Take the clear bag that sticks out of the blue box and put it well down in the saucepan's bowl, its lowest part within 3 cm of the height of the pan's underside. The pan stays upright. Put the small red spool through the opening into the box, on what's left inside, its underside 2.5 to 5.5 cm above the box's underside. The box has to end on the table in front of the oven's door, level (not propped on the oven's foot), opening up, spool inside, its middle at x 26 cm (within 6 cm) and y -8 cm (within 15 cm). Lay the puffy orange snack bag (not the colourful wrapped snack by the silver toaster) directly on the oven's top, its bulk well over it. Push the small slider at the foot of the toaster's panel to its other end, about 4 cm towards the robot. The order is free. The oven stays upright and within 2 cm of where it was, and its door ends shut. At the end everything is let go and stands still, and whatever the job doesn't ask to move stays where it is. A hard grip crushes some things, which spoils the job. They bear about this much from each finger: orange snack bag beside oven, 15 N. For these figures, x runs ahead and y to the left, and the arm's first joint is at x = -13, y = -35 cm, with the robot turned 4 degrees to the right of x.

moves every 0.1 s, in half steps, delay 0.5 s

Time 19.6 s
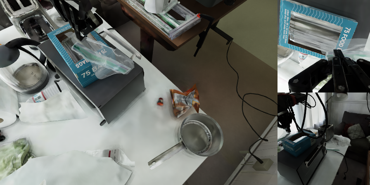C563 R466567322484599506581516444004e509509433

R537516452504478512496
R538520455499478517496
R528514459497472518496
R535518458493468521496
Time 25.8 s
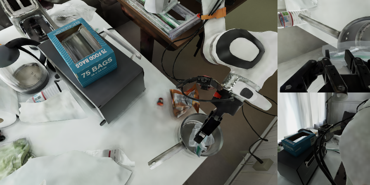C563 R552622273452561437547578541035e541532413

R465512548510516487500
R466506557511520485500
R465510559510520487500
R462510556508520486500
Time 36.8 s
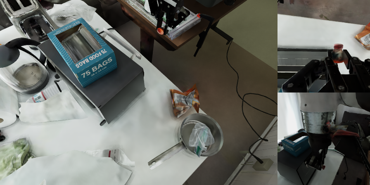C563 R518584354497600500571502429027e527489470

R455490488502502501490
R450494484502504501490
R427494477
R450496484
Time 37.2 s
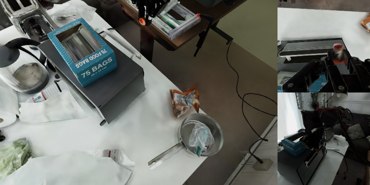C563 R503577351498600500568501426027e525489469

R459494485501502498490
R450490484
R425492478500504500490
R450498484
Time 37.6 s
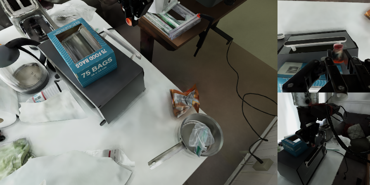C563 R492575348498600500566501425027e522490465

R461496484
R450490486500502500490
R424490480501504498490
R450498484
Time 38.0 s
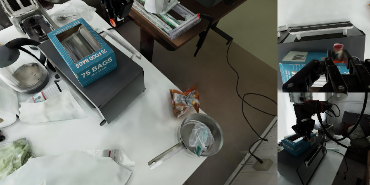C563 R480574345499600499565500424027e519492461

R460502481501502498490
R451502482
R424506480500506500490
R452506485
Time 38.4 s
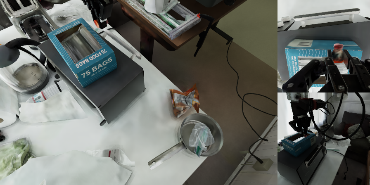C563 R469572342499600499563500423027e515494456

R487526490
R499540497
R488552497
R484542496
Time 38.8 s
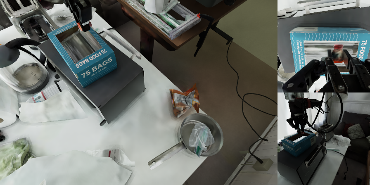C563 R458573339500600499562499421027e510497450

R493524497
R496518498
R496520498
R496520498
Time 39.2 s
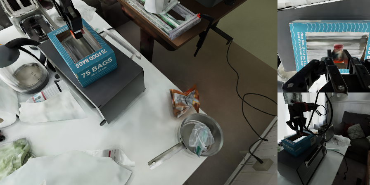C563 R455580338500600499561499421027e508500447

R498518499
R498516499
R498516499
R498514499
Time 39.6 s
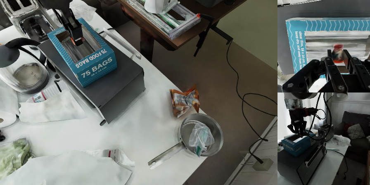C563 R454584338500600499561499421027e507500446

R498508499
R498504499
R498502499502500501523
R498502499502500501523
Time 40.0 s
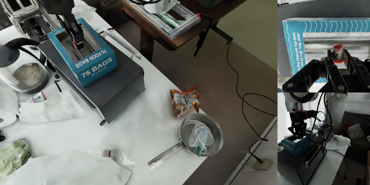C563 R454588338500600499561499421027e507501445

R498500499500500500523
R501500498500500500516
R500500500500500500507
hold
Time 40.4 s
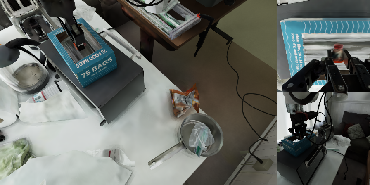C563 R454588338500600499561499421027e506501445

hold
hold
R500482500
R500462500
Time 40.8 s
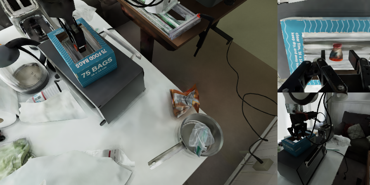C563 R454589337500600499561500421050e506501445

R489440515500500500512
R481434531500500500512
R464462550500500500510
R459490557
R467510549
R476518538
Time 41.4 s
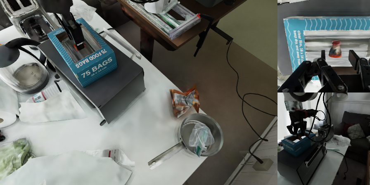C563 R454584337500600499561500421051e507501446

R483524532
R487544521
R492550508
R502544496
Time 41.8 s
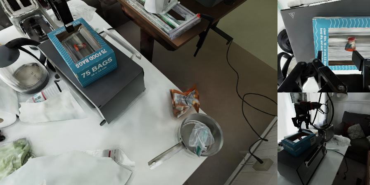C563 R445578348499600500561500421062e507497451

R502536496
R501518498
R500504500
R500496500500502500460
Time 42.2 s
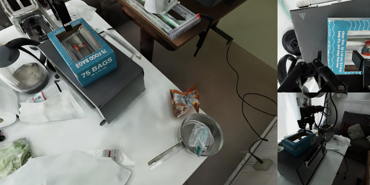C563 R443585353500600500561500421062e507497454

R500498500500502500460
R500500500500500500460
R500500500500500500460
R500500500500500500460
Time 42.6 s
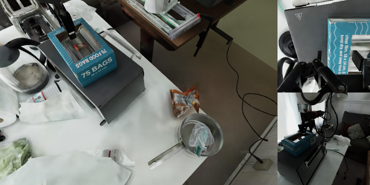C563 R443589353499600500561500421062e507497453

R500500500500500500469
R500500500500500500469
R500500500500500500469
hold
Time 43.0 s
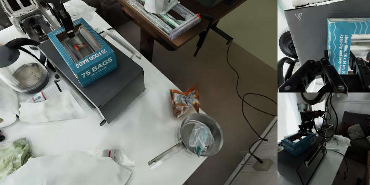C563 R443589353499600500561500420031e507497453

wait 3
R500484500
R500468500
R500446500
R502440501
R502464501
R502490501
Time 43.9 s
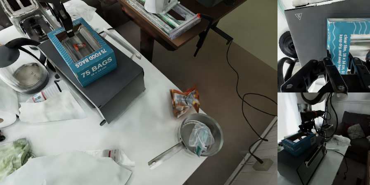C563 R443589353499600500561500420031e507497453

R500506500
hold
hold
hold
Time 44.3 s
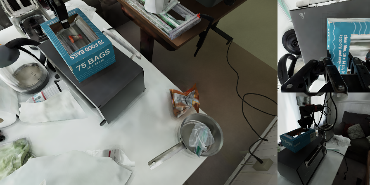C563 R443579353499600499561500420031e507496454

hold
hold
R516498513
R532500526500496500490
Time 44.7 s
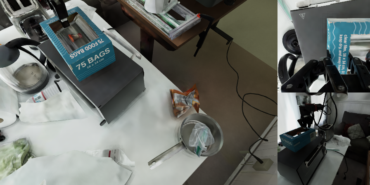C563 R443579353499600500561500420031e508496455

R552500541
R557500545497494501490
R555502546
R553502545500496500490
R555502544500496500490
R558502543499494502490
R541502532
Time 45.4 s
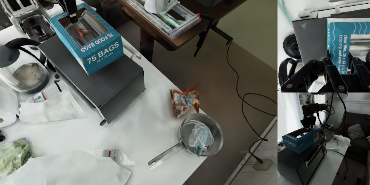C563 R452579359500600500563500422031e513493461

R538502533498496499490
R543502537
R558502548500496500490
R544498535
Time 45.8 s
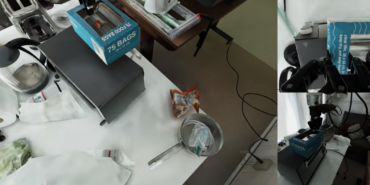C563 R463579368500600500566500425031e520489471

R539502531499496502490
R542506535
R558506548500494500490
R543500533
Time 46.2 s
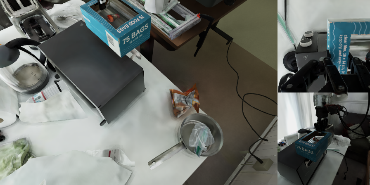C563 R472579376501600500568499426031e525488480

R529524525497498501490
R528550522500498500490
R539564531499496502490
R524562516
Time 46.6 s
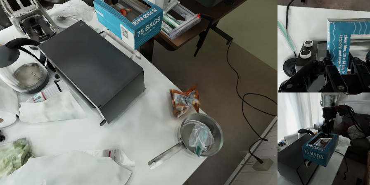C563 R482579383500600500570500429031e531488489

R502564501
R492576492
R494554493
R495548496
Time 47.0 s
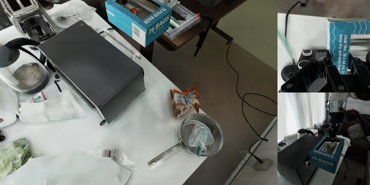C563 R489587389500600500572500431031e534488494

R493554495
R492578494
R492558492
R492546492
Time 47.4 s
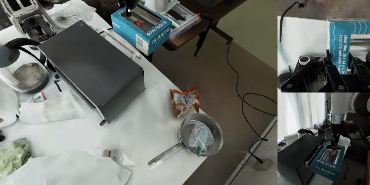C563 R489600389500600499572500430031e533488491

R492552494
R490578494
R492558492
R493544491
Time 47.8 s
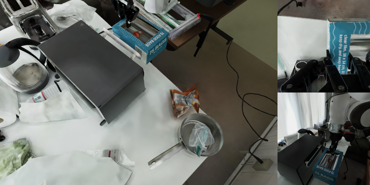C563 R488612388500600499572500430031e529488484

R494540493
R490554494
R490548492
R494528493
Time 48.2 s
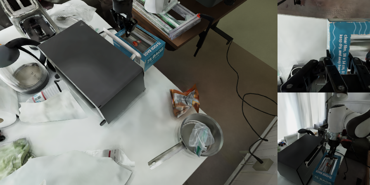C563 R486624387500600499572500430031e524488475

R498520495
R497520497
R495520496
R494516498
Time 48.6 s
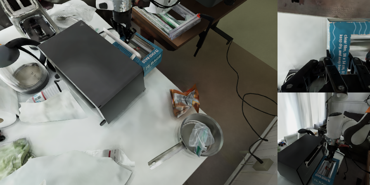C563 R485633386500600499572500430031e520490468

R496516498
R497516497
R497514497
R497508497
